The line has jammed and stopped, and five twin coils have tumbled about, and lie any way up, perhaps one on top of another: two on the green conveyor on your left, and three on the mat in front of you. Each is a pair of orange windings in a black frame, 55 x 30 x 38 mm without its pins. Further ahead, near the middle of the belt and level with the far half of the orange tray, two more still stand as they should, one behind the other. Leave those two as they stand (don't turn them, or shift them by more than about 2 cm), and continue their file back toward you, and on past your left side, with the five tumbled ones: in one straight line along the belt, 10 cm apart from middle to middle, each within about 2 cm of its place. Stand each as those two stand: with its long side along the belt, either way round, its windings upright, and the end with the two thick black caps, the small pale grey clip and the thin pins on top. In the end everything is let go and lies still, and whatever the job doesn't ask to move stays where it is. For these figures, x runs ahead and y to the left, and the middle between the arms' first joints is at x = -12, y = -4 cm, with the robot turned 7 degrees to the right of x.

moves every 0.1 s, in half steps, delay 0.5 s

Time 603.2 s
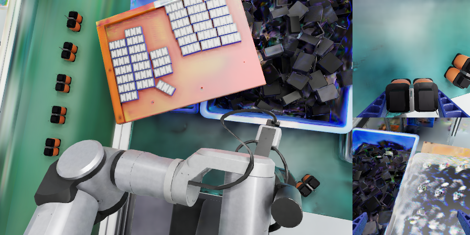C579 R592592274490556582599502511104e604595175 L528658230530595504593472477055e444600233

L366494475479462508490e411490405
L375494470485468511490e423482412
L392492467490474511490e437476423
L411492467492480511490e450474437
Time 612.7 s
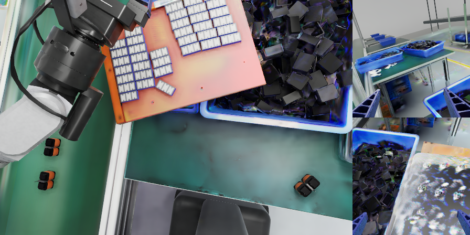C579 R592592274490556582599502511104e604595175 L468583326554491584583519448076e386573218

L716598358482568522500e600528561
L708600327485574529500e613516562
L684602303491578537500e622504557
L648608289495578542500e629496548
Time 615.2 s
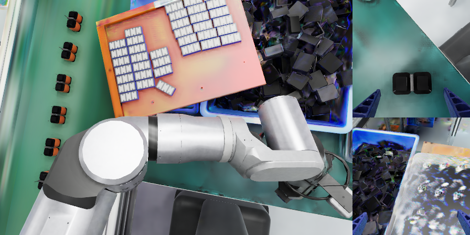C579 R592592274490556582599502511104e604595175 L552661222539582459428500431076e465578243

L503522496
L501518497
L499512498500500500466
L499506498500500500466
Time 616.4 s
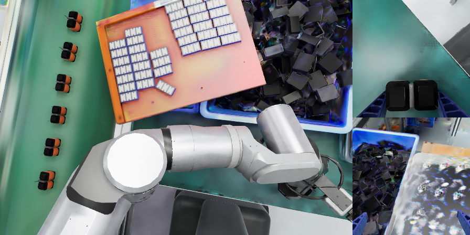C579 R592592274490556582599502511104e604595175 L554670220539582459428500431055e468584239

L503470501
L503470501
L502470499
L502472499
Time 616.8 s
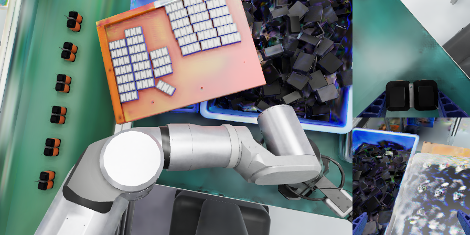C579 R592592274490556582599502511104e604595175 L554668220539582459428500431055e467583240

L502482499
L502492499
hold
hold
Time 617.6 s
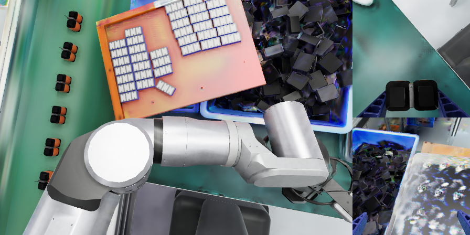C579 R592592274490556582599502511104e604595175 L554660220539582459428501431055e465578243

L437424488455494475490e385540501
L420404494453492465490e364542489
L403390506458490458490e349538471
L385382514465490454490e346530455
L371376517474490450490e348514439
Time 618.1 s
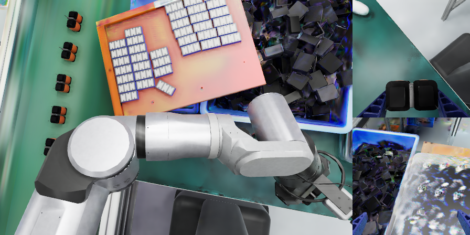C579 R592592274490556582599502511104e604595175 L551656218542576451428495431055e460580244

L362380512483490450490e354498429
L361386501492492455490e368482423
L371396490499494461490e387468425
L389408480503496465490e408460431
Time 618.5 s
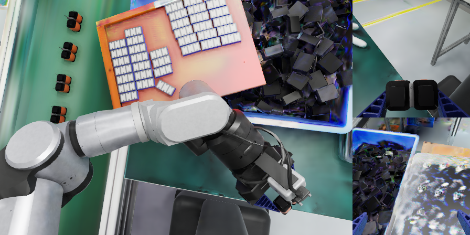C579 R592592274490556582599502511104e604595175 L534637217560545434429490430055e433588242

L408424475505498473490e431460442
L434444478505500482490e451466457
L464466484502500490490e473478475
L486488493e490492489
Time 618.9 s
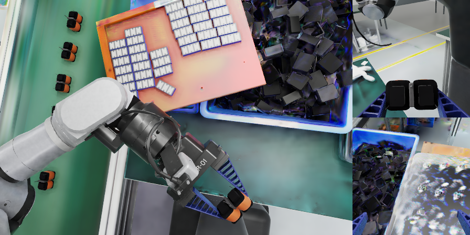C579 R592592274490556582599502511104e604595175 L506611220574513434433505426055e403588228

L496498497
hold
hold
hold
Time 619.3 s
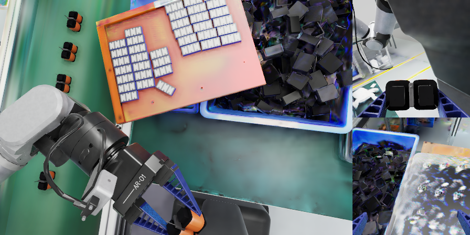C579 R592592274490556582599502511104e604595175 L486594216576499435437522426055e387580216

L497508508500496500490e497502495
L484534527499484503490e490500483
L463572553497470508490e479494466
L433610569494458516490e472488454
L396644571496448524490e468482442
L353672554499444536490e466474432
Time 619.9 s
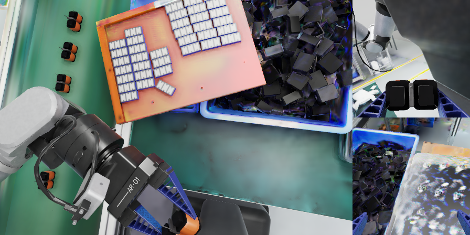C579 R592592274490556582599502511104e604595175 L485594215576498435437522425055e386578215

L307684522500448547490e468464431
L268678486500454555490e472456436
L239660444501462564490e476450440
L225628404499474569490e480446448
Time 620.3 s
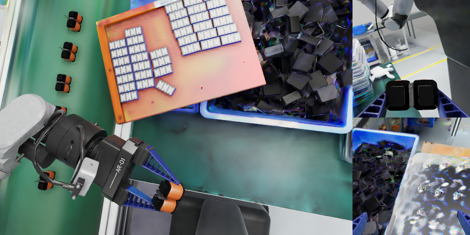C579 R592592274490556582599502511104e604595175 L475610226589504455455519413055e382577208

L232584381497484568490e485446458
L253542375496494562490e490450469
L291512384493500552490e495460480
L343494406493504541490e497470488
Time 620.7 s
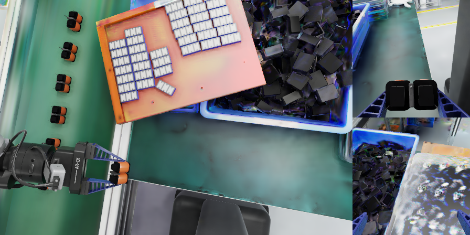C579 R592592274490556582599502511104e604595175 L434646229592536488482512402055e376569195

L407490442494504525490e498480492
L463494478498502510490e499494498
L491498495
hold
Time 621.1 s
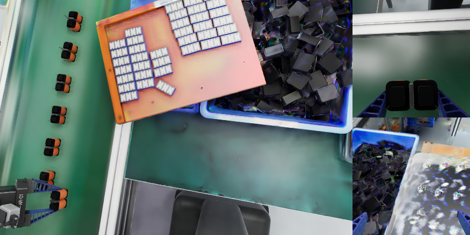C579 R592592274490556582599502511104e604595175 L383661206568573495487505401055e373559187

hold
hold
hold
hold
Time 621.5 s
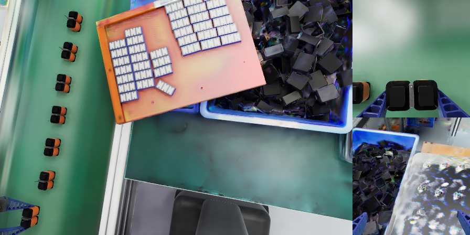C579 R592592274490556582599502511104e604595175 L366660197556582492485501401055e373556185

hold
hold
L500512500
L500522500
L503526501
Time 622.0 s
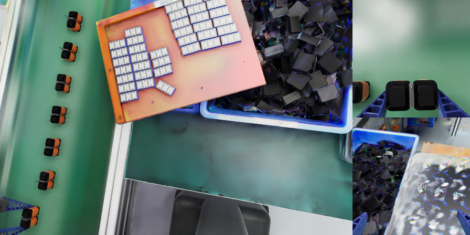C579 R592592274490556582599502511104e604595175 L366660196556582492485500401055e373556185

L501524502
L501524502
L499524503
L500520504
L500516504
L499512503
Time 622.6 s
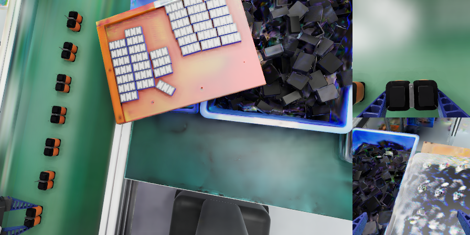C579 R592592274490556582599502511104e604595175 L366663196556582492485500401055e373559185

L500510500
L501506502500498500523
L501502502500500500523
L501500502500500500516
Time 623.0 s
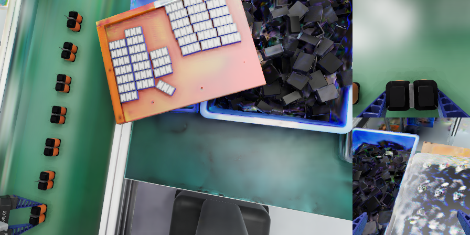C579 R592592274490556582599502511104e604595175 L366668196556582492485500401055e374565185

hold
hold
hold
hold
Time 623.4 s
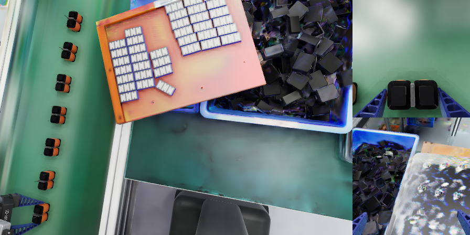C579 R592592274490556582599502511104e604595175 L366670196556582492485500401061e374567185

L496490502
L494482501
L492476502
L494476501
L494476501
L494476501
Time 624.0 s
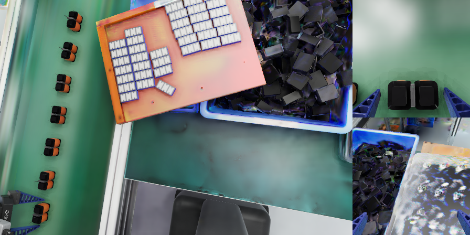C579 R592592274490556582599502511104e604595175 L366670196556582492485500401076e374566185

L494476501
L494476501
L494476501
L494476501
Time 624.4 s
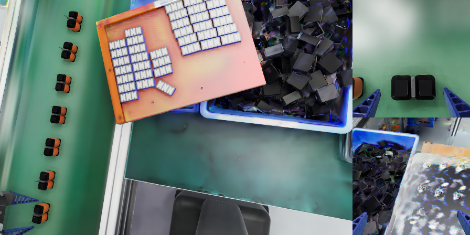C579 R592592274490556582599502511104e604595175 L365666197556583492485500401076e373564185

L496486502
L500496500
hold
hold
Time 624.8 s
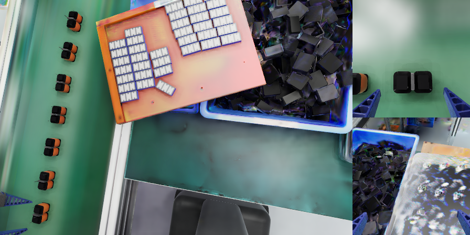C579 R592592274490556582599502511104e604595175 L363660197556582492485500401076e373560186

hold
hold
hold
hold
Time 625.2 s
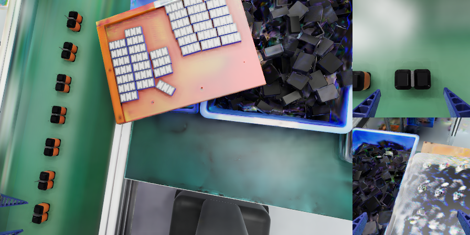C579 R592592274490556582599502511104e604595175 L362658197556582492485500401076e373558186

hold
hold
hold
hold
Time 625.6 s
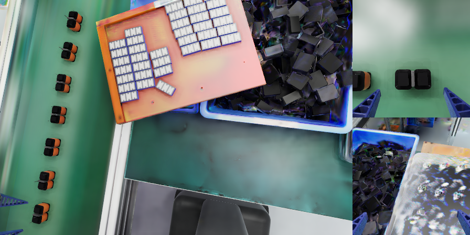C579 R592592274490556582599502511104e604595175 L362658197556582492485500401076e373558186

hold
hold
hold
hold
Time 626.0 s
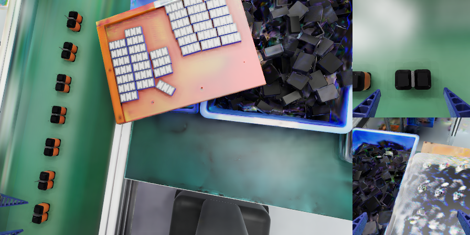C579 R592592274490556582599502511104e604595175 L362658197556582492485500401076e373558186

done
